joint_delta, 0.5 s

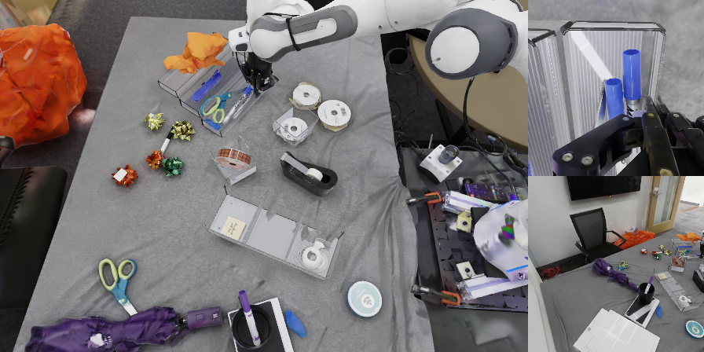R joints -49 66 19 -61 -9 124 -95, 619 -443 31, 8 14 -99, -84 54 1, 5. Camera 555 261 852, 3 -45 -89, -100 -6 0

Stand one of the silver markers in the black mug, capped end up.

R500513498518500495493521
